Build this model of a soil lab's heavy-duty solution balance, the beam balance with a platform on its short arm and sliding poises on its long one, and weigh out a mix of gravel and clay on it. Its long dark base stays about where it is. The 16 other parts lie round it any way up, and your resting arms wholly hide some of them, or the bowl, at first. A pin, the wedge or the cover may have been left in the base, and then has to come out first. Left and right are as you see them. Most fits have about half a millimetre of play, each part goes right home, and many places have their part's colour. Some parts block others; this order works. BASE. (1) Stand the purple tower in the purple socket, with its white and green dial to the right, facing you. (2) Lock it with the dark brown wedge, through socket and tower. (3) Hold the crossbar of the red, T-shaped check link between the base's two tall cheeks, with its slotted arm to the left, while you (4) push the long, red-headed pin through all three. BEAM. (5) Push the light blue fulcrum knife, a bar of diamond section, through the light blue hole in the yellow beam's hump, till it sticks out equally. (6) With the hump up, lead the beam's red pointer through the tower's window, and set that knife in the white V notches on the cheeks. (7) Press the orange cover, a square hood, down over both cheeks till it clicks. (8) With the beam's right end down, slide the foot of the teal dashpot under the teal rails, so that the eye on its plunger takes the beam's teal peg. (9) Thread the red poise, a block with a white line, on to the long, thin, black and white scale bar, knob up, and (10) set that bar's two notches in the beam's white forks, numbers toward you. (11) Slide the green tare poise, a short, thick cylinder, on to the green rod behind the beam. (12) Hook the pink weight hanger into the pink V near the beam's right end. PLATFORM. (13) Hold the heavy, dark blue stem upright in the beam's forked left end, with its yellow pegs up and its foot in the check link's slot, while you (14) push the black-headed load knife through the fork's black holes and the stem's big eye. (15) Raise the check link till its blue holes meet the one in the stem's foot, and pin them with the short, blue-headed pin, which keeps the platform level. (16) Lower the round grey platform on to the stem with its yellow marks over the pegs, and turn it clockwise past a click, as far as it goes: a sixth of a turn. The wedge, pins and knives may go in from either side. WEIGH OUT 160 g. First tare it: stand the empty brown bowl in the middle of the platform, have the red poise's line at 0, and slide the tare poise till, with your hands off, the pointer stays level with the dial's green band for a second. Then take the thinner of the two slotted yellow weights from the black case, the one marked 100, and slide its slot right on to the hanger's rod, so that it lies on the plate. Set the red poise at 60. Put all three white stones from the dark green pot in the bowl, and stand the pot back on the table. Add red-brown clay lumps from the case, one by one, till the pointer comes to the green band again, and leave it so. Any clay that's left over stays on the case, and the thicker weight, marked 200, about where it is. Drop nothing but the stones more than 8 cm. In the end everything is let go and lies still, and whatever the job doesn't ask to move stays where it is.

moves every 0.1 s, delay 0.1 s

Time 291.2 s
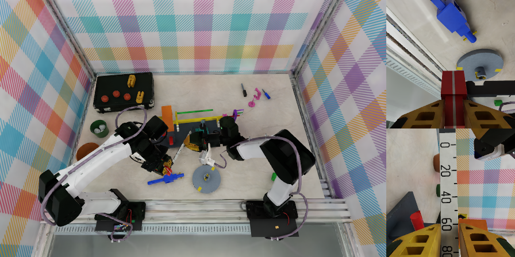C561 R489707348401515494485401505015 L475703319537592485545496589014

hold
L499500498
L499500498
L499500498
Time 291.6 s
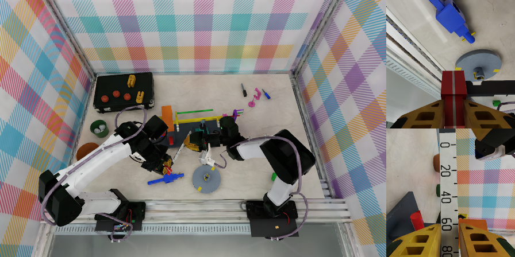C561 R489707348401515494485401505015 L475703320537592486544496590014

L500500498
L499500498
L499500498
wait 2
L500499500
L501499502
L502499503
L502501504
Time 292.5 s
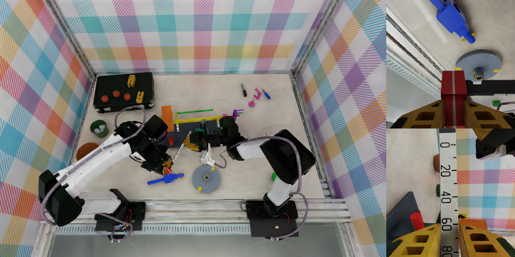C561 R489706348401515494485401505015 L475703320537592486544497590014

L501501503
L501501502
hold
hold
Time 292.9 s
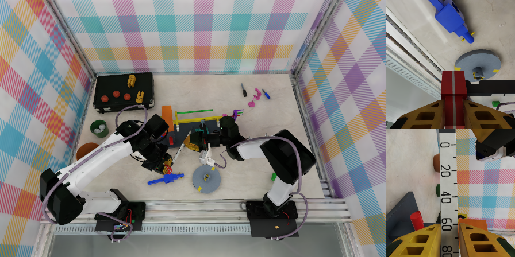C561 R489706348401515494485401505015 L475703320536592485544497590014

L502501502
L502501504
L503501506
L504501507
L504501508500502499490
L505502510
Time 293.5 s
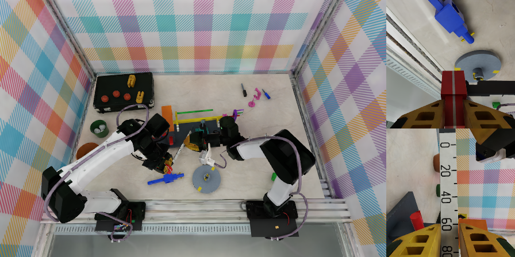C561 R489706348401515494485401505015 L476703321535592484544498590014

L505502510
L505502509
L506501509
L506501510
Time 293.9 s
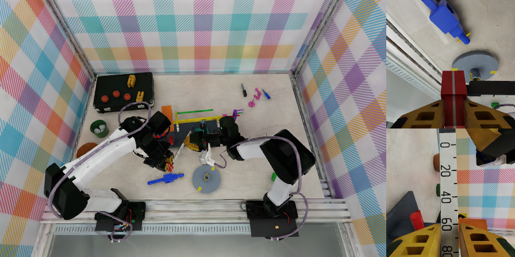C561 R489707348401515494485401505015 L477703323535592484545499589014

L506501510
L506501510
L506500510
L506500510
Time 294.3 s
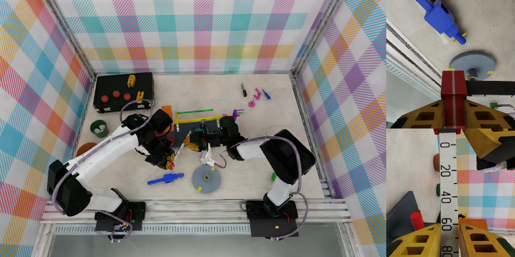C561 R489707348401515494485401505015 L478703325534592483545499589014

L507500512502501497490
R500500498 L507500513502500497490
R499500497 L508500514502500497490
R499500497 L509500515502500497490
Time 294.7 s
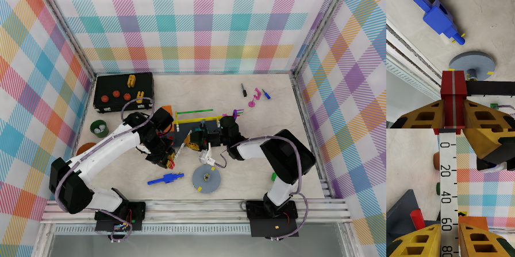C561 R490707349401515495485401505015 L478703325533593482546500589014

R499500497 L509500516502500497490
R499500496 L510500517503499496490
R498500496 L510500516503499496490
R498500495 L510501515504499496490
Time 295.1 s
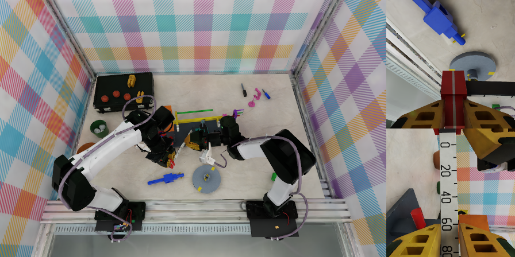C561 R490707349401515496485401507015 L478703326532593481547502588014

R498500495 L510501515504498496490
R498500496 L510501515504498495490
R499500496 L510501515504498495490
R499500496 L510501515504498496490
R499500496 L510501515504498496490
R499499496 L510500514504498496490
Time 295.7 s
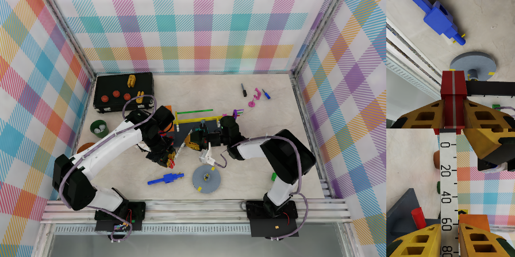C561 R490707349401515496484401507015 L478703326532593480547503588014

R499499496 L510500514504498495490
R499499496 L510500514504498495490
R499499496 L510500514504498495490
R499499496 L510500514504498496490
R499499496 L510500514504498496490
R499499496 L510500514504498496490
R499499496 L510500514505498495490
R499499496 L510500514505498495490
R499499496 L507500510505498495490
R499499496 L505500506505498495490
R499499496 L503500504505498496490
R499499496 L502500501505498496490
R500499497 L501500500504498496490
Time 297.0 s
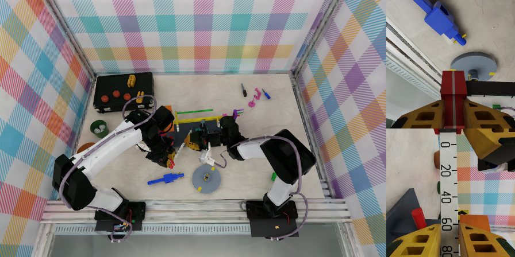C561 R490707349401516496484401507015 L478703326532593480547503588014

R501499498 L501500501504498496490
L502500501505498496490
L501500500504498497490
L501500499504498497490
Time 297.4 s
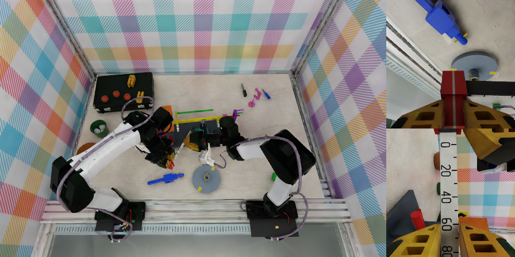C561 R489707348401515496484401505015 L477703325534592481546501589014

L500500498503498497490
L500501498503499498490
L500501498503499498490
L500501499503499499490
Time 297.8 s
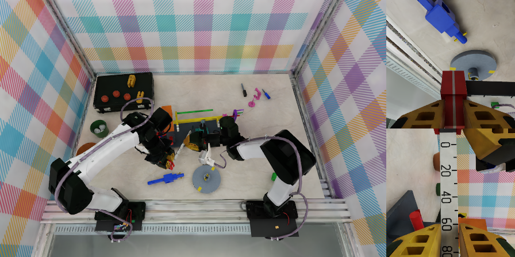C561 R489706348401515495485401504015 L477703325535592481546501589014

L500501499504499499490
L500501499504500499490
L500501500504500499490
R501501502 L500501500503500499490
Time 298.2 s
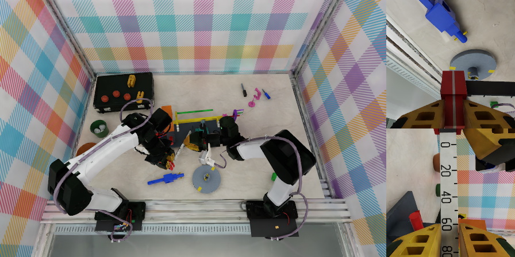C561 R489706348401515494485401504015 L478703324536592482545500589014

R501502502
R501502502
R501502503498502499490 L496502497
R501503504498503499490 L493502495498501503490
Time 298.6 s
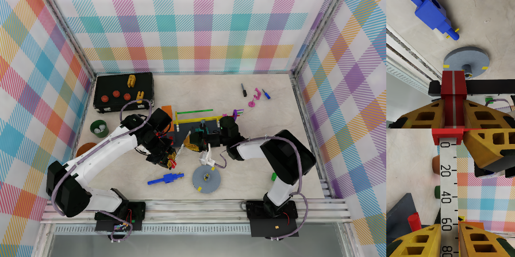C561 R489706347401514493486401503015 L479702326539591486544495590014

R501503504498503499490 L493502495498501503490
R501503504498503499490 L494502495498501503490
R501503504498503499490 L495502495498501503490
R501502504498503499490 L495502497498501503509
R501502504 L496502499498500503500
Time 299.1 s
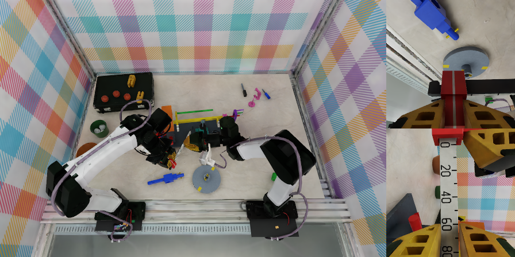C561 R489706347401514493485401504015 L479702326539591486544495590014

R500502504 L497502500498501503500
R500501504 L498501501498501503500
R500501504 L499501503498501503500
R500501503 L500501504
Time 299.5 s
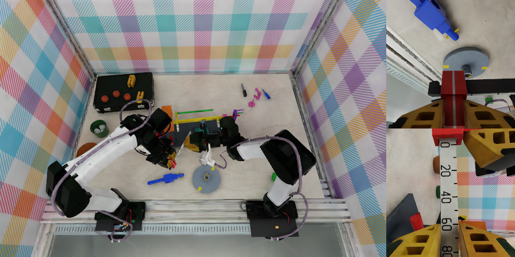C561 R489706347401515493485401505015 L479702326538591486544495590014

R500500503 L501501505
R500500502 L502500506
R500499502 L503499507
L504499507
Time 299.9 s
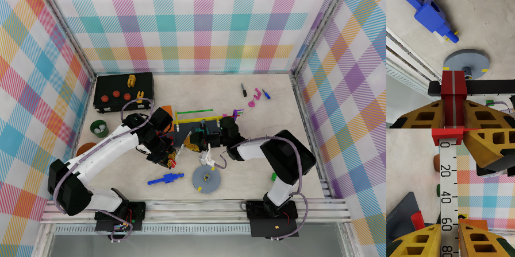C561 R490707348401515494485401506015 L479703327537592486545496589014

L504499508
L505498509
L506498510
L507498511
